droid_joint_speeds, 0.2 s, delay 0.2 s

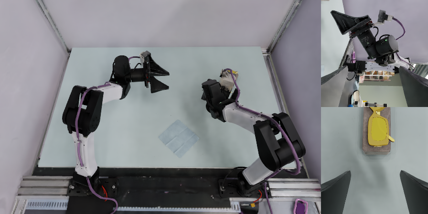R joints 24 92 49 -1 42 32, 387 -239 87, 76 -39 -52, -45 -89 1, 86. L joints -17 119 72 45 68 -89, 394 8 207, 9 -100 -1, 2 -1 100, 87. Camera -166 4 944, 50 3 -86, 1 -100 -2

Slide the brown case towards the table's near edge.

[0.01, 0.01, 0.00, 0.00, -0.01, 0.01, 0.00, 0.00, 0.00, 0.00, 0.00, 0.00, 0.00, 0.00]
